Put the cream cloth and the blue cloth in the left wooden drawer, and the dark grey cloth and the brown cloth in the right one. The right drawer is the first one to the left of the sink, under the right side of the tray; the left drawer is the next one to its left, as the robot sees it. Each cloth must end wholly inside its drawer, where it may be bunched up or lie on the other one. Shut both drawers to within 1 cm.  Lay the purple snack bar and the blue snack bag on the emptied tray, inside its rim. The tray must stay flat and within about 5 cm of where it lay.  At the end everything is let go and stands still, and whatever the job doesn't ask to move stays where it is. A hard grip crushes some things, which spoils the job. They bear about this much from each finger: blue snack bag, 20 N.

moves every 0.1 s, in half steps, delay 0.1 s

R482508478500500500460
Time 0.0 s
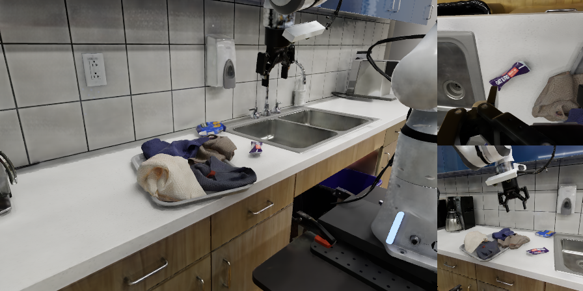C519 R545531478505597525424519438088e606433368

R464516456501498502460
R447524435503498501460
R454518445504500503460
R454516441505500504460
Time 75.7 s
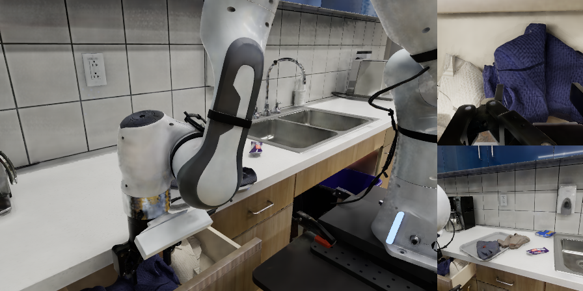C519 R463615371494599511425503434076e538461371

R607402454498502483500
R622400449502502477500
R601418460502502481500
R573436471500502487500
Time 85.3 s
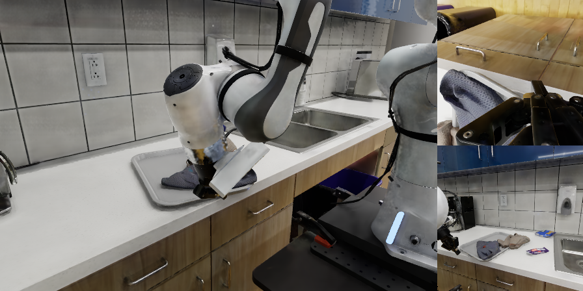C519 R503590409520586547433547442001e563441372

R565486548
R568486548502498499500
R576488556
R559490541
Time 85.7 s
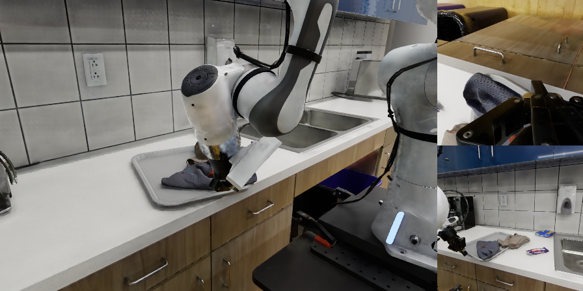C519 R512589418523584549435551443001e566439375

R561490540499500503500
R563492544501500502500
R571494551
R555494537
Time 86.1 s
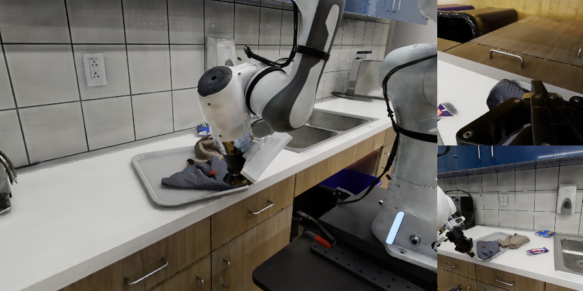C519 R521589426525583550437553444001e569438379

R556502539501498506500
R556508543503496510500
R562516551504496512500
R551514534501498511500
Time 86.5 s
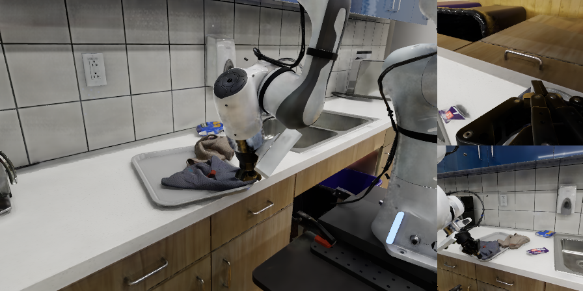C519 R528590435525581553438555444001e571438382

R547526534504496516500
R540536538507490523500
R535534529506492521500
R542546533504492521500
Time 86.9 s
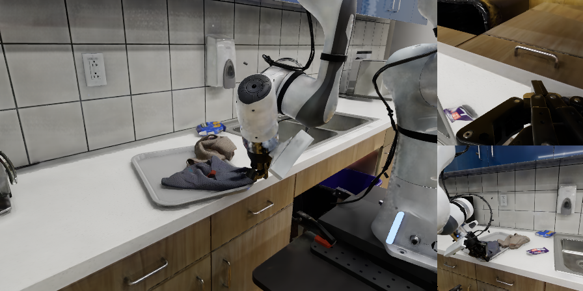C519 R534592442519581556437554444001e572438385

R540552538506490524500
R531544529503492519500
R532550535504492521500
R529556544505492522500
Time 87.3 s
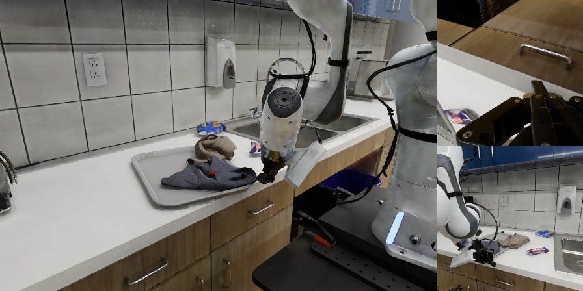C519 R540598448507579561435550443001e566440387

R527568544507490523500
R525574539506492521500
R518570531505492518500
R510564520504492516500
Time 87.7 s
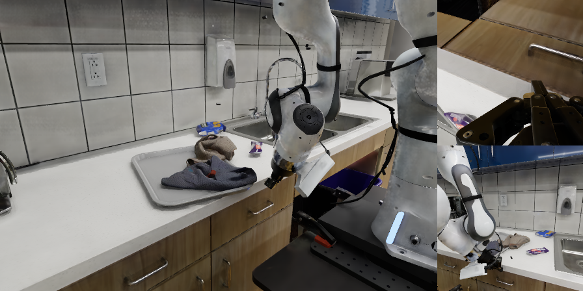C519 R545606456495575566433546442001e555447392

R505546511502494513500
R500538504501496511500e487526545
R496532502500496509500e500518547
R498528501499498507500
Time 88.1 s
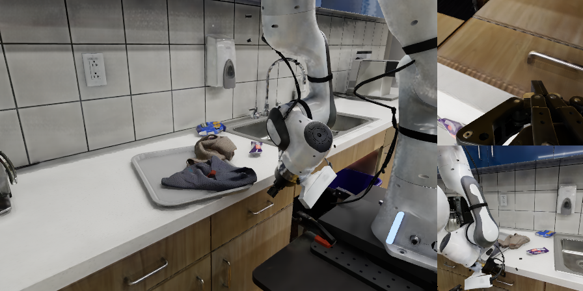C519 R546613459489573568433545441001e549454397

R501522502499498507500
R499522498499498507500e506512538
R495522496499496507500e506512538
R498524496498498505500
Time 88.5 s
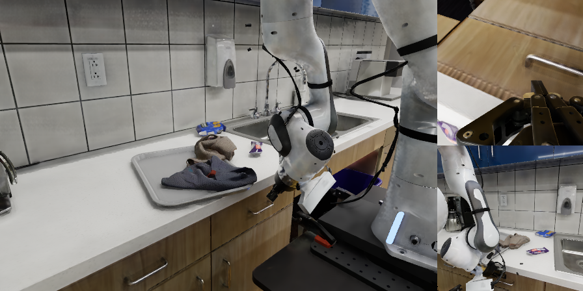C519 R545617460488571569432545441001e548456402

R502518499
R501512497
R500506496e510500520
R499504494e513498516
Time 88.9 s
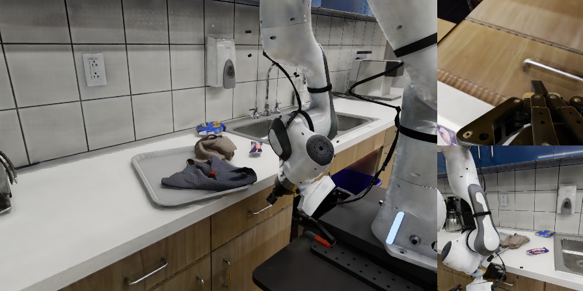C519 R545619460487571569432544442001e548458406

R502502495
R504498498
R504496498
R500496496
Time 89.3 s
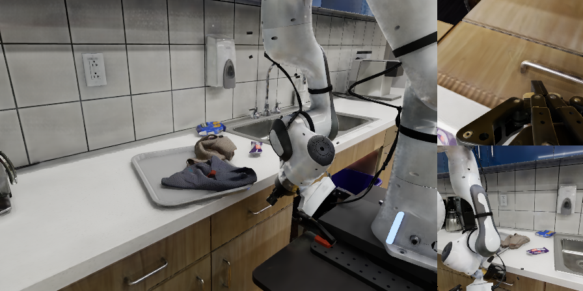C519 R545620460486572568432543441001e549458408

R499496494
R500496496
R501496497
R502494499
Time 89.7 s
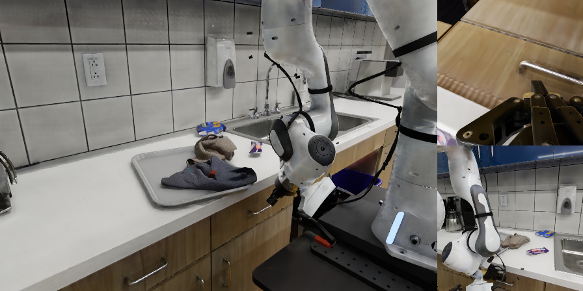C519 R545620459486572568432543440001e549458408

R500494500
R500494500
R500494500
R500496500
hold
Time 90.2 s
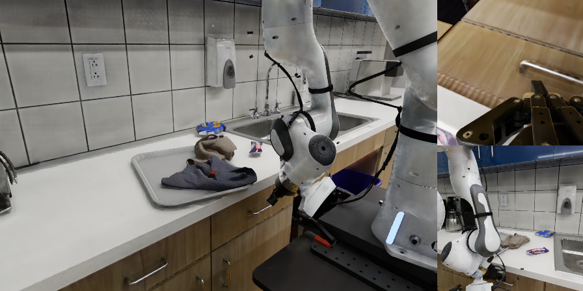C519 R545620459486572568432543440001e550458408

hold
hold
hold
R485514514503496505500
R470528529505494511500
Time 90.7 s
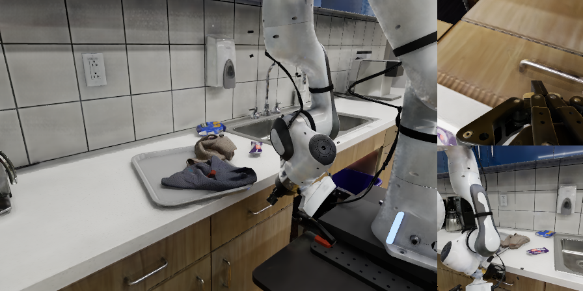C519 R545619459486572568432543441001e550457407

R465540533505496509500
R468552534501500506500e488550560
R474558524e492550563
R485558519
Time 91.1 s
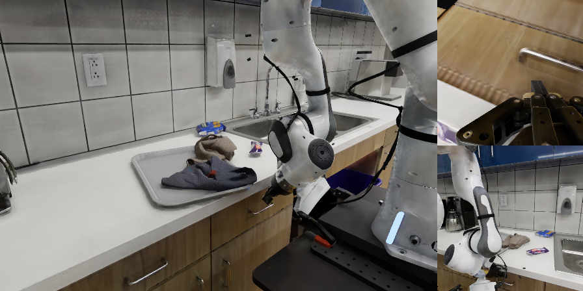C519 R540620463481568570432542440001e549460410

R494556514
R495554507
R491552500e493544544
R492554497e497544547
